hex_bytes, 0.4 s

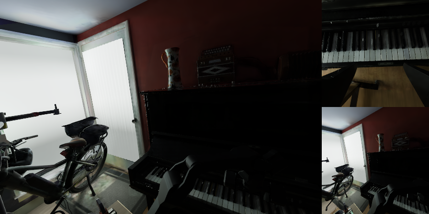R 317 487 453, 24 88 41, 84 3 -54, 86. Camera 630, -2 20 98, 99 10 0

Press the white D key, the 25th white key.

8088007EC800800800000
